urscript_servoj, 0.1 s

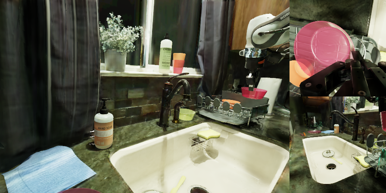R joints 8 -14 -35 -130 -26 126 -21, 431 -297 228, 2 -28 -96, -11 95 -28, 2. Camera 126 600 296, 81 -55 -19, -55 -83 6
servoj([0.1315, -0.2365, -0.6173, -2.2773, -0.4525, 2.1975, -0.3624])
rq_move(248)

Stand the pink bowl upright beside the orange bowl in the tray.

servoj([0.1249, -0.1107, -0.6803, -2.1811, -0.3809, 2.2541, -0.4679])
rq_move(255)
